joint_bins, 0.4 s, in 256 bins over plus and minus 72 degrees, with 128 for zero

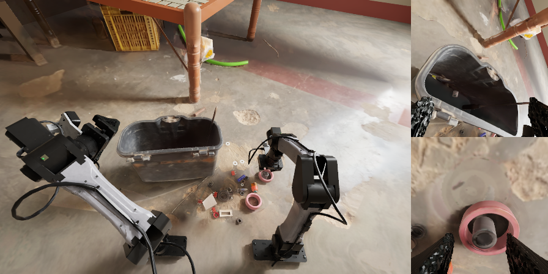R joints 0 107 72 -54 0 -1, 339 -229 53, 3 0 -100, 1 -100 0, 53. L joints 58 74 106 -84 52 -10, 236 361 427, 87 -9 -49, 34 -62 71, 94. Camera -101 56 850, 62 2 -78, 4 -100 1

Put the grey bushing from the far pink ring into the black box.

128 128 128 128 128 128 143 128 128 128 128 128 128 255
